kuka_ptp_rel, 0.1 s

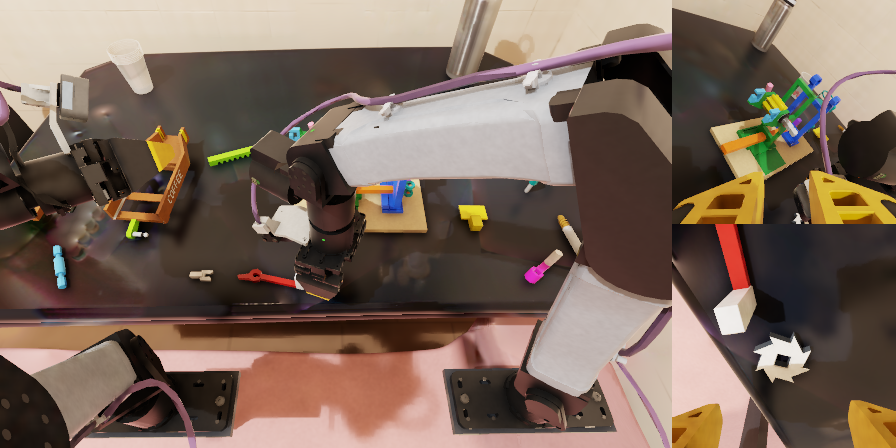R joints 56 103 70 -57 0 -13, 178 13 58, -1 0 -100, 93 -36 -1, 61. L joints 35 62 43 -49 78 32, 244 221 235, 62 -76 -19, -57 -60 56, 18. Camera -81 11 547, 57 -1 -82, -1 -100 0

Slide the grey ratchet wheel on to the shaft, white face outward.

R: PTP_REL {A1 0.02, A2 0.28, A3 -0.28, A4 1.60, A5 -0.10, A6 0.05}
R: GRIP(61.9)
L: PTP_REL {A1 0.00, A2 0.00, A3 0.00, A4 0.13, A5 0.00, A6 -0.03}
L: GRIP(17.5)
